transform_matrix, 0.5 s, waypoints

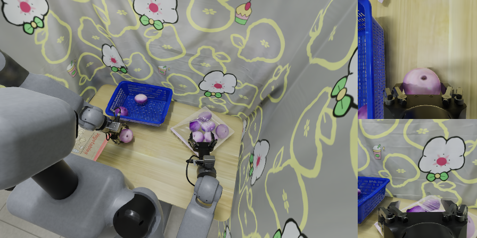R 419 -309 176, 92 29 -26, 31 -95 0, 88. L 332 85 50, 26 -14 -95, -96 -5 -26, 75. Camera -10 -332 942, 51 16 -85, 31 -95 0
right matrix: 0.250 0.305 0.919 0.419 0.079 -0.952 0.295 -0.309 0.965 -0.001 -0.262 0.176; gripper: 0.088
left matrix: 0.010 -0.964 0.265 0.332 -0.989 -0.048 -0.137 0.085 0.144 -0.260 -0.955 0.050; gripper: 0.075

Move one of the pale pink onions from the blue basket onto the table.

left matrix: 0.011 -0.964 0.265 0.333 -0.989 -0.050 -0.140 0.084 0.149 -0.261 -0.954 0.037; gripper: 0.044
